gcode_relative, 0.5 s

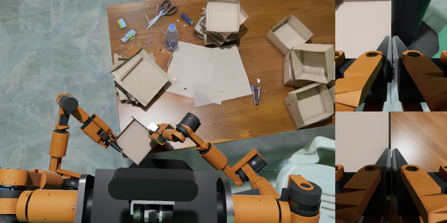R 318 39 51, 26 33 -91, 79 -62 0, 1. L 237 181 53, -43 -56 -71, -79 61 -1, 1. Camera 17 -21 1337, 30 -1 -96, 3 -100 1

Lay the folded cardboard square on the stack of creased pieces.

T1 G91 G1 X0.0 Y0.3 Z27.4 A0.0 B0.0 C0.0 S0.0
T2 G91 G1 X-0.8 Y0.6 Z26.5 A0.0 B0.0 C0.0 S0.0
